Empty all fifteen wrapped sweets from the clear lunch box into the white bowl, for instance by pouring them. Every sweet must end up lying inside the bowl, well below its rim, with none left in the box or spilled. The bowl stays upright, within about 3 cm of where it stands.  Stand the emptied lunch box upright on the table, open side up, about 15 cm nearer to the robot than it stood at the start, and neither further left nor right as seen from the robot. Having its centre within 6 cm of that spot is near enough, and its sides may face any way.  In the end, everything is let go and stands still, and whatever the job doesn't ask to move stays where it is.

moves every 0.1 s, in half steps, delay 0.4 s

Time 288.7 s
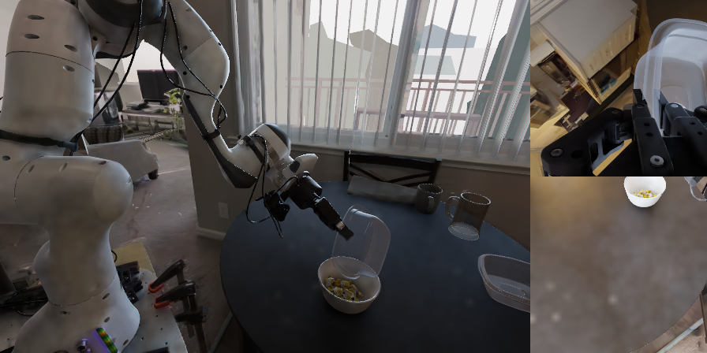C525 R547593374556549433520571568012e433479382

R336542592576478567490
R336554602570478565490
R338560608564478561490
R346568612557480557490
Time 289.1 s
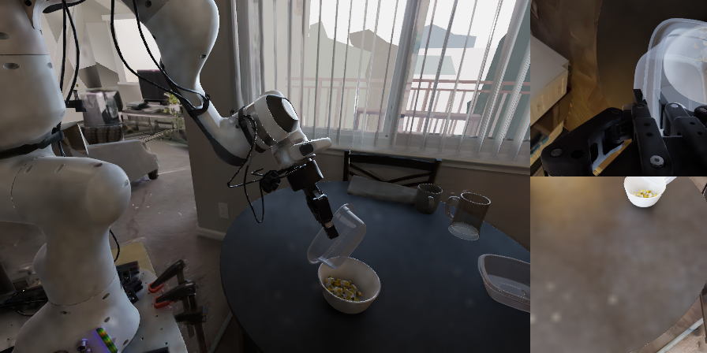C525 R532594377534585460494544590012e432469350

R356572610551482553490
R376572600544484547490
R395572588538486543490
R409576581534488538490
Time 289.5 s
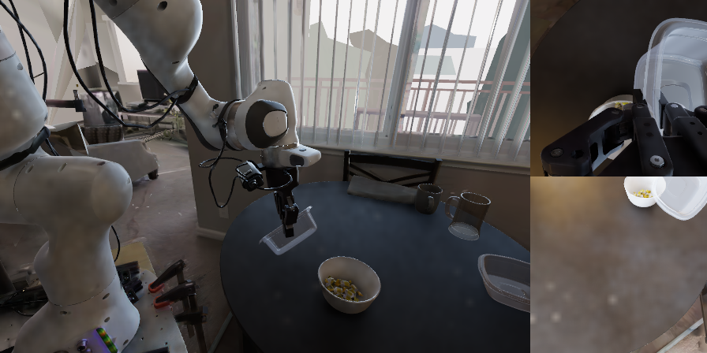C525 R507604391502600492476508597012e433469335

R418580577532490537490
R422592575531492542490
R424602579533494545490
R438604573532498543490
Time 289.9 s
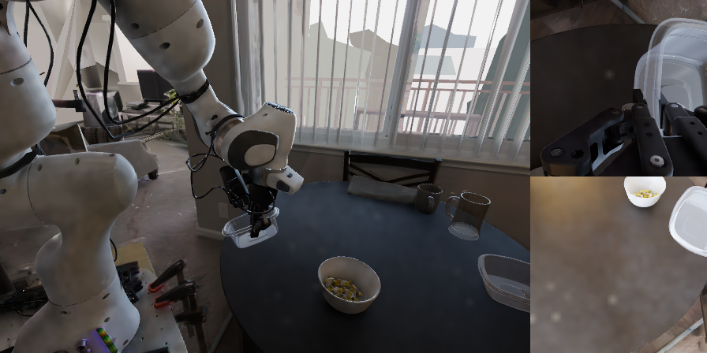C525 R487615405474596511468481593012e443473335

R451604566530502540490
R475592551523504525490
R494580539514506514490
R512558530508506503490
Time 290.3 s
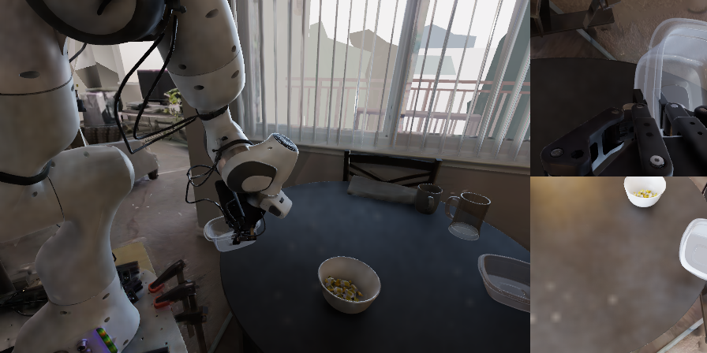C525 R473628413454587518468465588012e460482335

R521542522505504496490
R525524516502504493490
R528514511501504491490
R529508508501504491490
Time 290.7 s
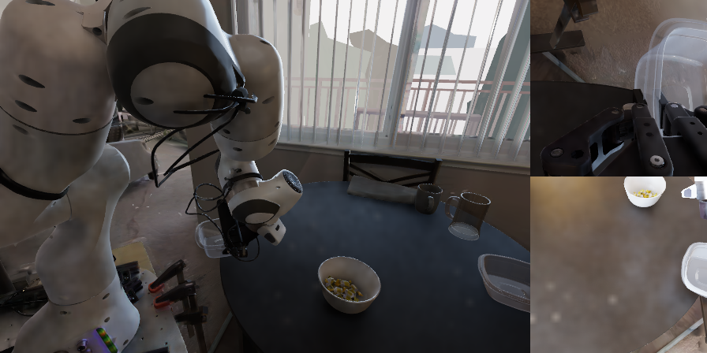C525 R466641417443578526474453584012e476496332

R528506506499504492490
R526506505499504492490
R526506505499504492490
R519506504500504494490
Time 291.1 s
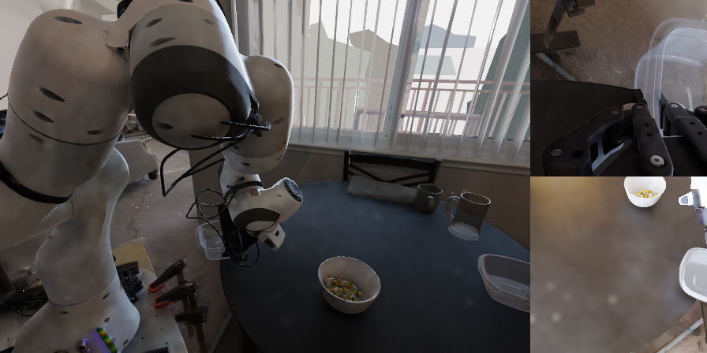C525 R466643419442577527474452584012e479500332

R512504504
R505502502
hold
hold
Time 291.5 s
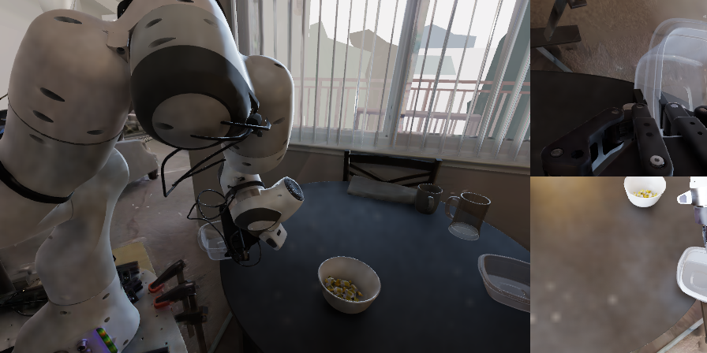C525 R469643419445579527473452584012e479500332

hold
hold
hold
R494506511
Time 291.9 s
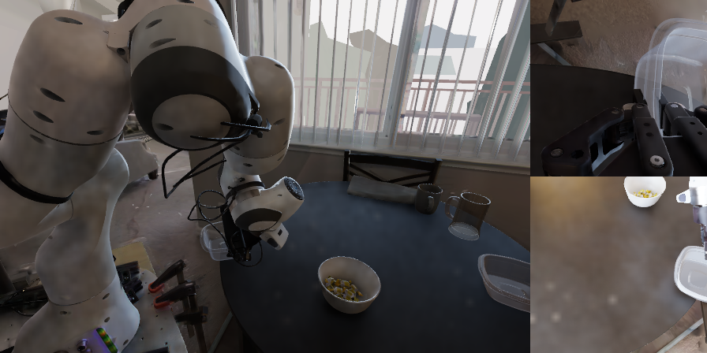C525 R470644419446579527474453584012e479501332

R486514520
R488516520
R491516514
R496514506
R501512502
R502508499500500500540
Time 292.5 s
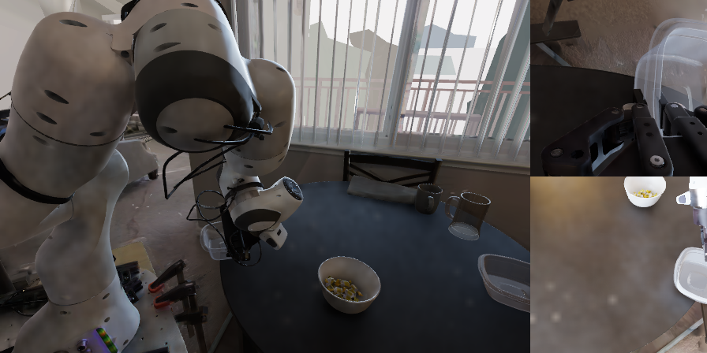C525 R469645421446579528474453584012e480502333

R502506499500500500540
R502502499500500500540
R504500499500500500540
R509488495499500498540
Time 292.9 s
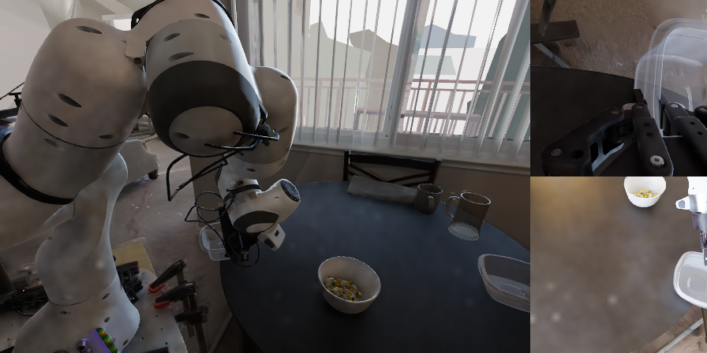C525 R468647422446579528474453584013e481503334

R514478492499500498540
R530444482500500500536
R545412472498498501527
R548382462496498501518
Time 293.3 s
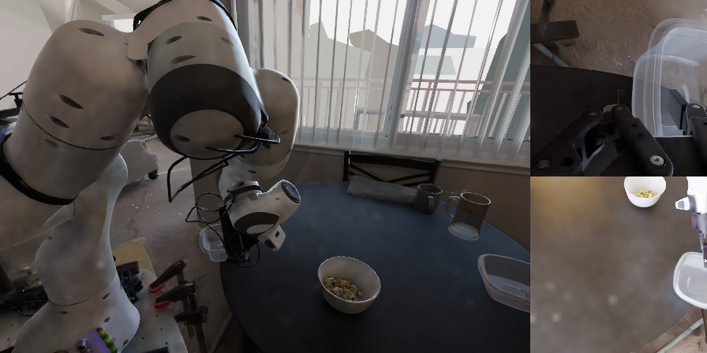C525 R468647422446579528474453584051e481503334

R545366457496498500508
R527386459494498500500
R508412465494496500500
R491448471494494502500
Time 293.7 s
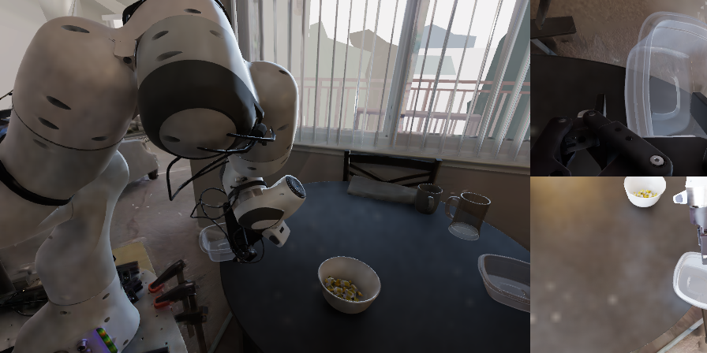C525 R474639422446579530475451584087e478500330

R481472478495494504500
R476486482498494505500
R476490483498496505500
R478490483498496505500
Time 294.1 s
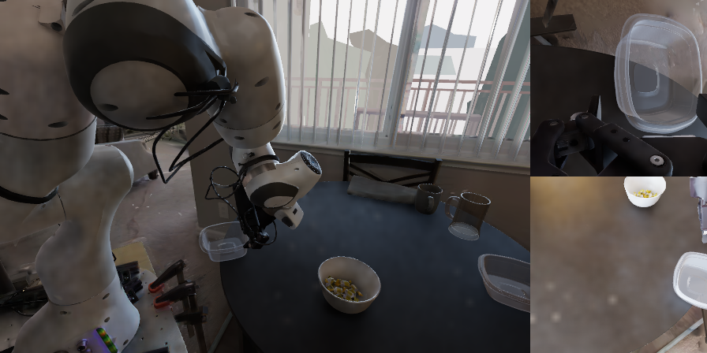C525 R481625420448580530475452584087e470492325

R481490484
R485490484
R493492488
R496496491
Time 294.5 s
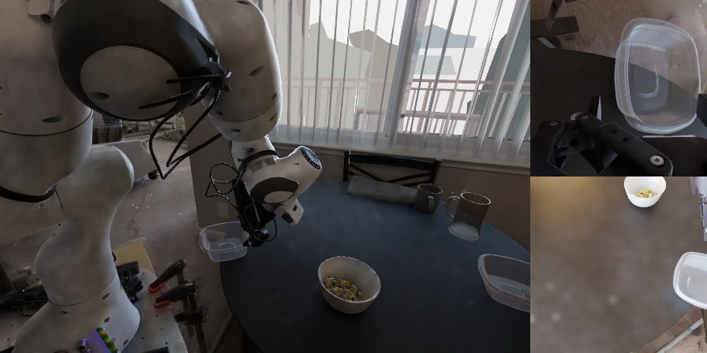C525 R479624419447580529475453585087e468491325

R499498496
hold
hold
hold
